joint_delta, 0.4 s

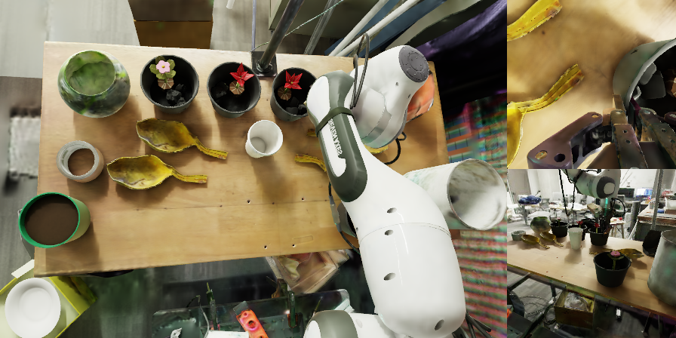R joints -6 39 -7 -81 14 124 25, 737 -123 84, 10 12 -99, 69 71 16, 4. Camera 444 211 842, 16 -21 -97, -2 -98 21

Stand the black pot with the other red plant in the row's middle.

R505499501491503512499496
